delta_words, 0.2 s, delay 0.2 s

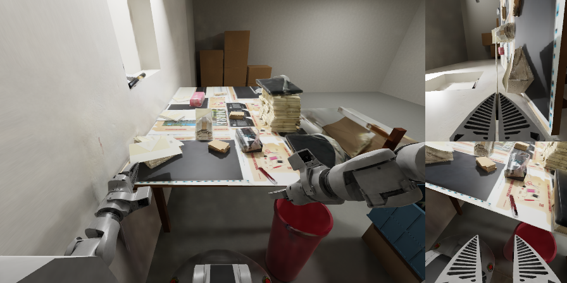R 234 461 423, -12 78 62, 94 -11 31, 69. L -313 426 538, -11 3 99, -3 100 -4, 1. Base. Camera 576, -1 51 86, 100 1 0

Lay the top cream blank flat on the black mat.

R down 16 away 23 tipnear 7 ccw 2 tipright 2 close 1 L left 2 down 14 near 33 tipaway 2 cw 4 tipright 1 close 1 B500500500
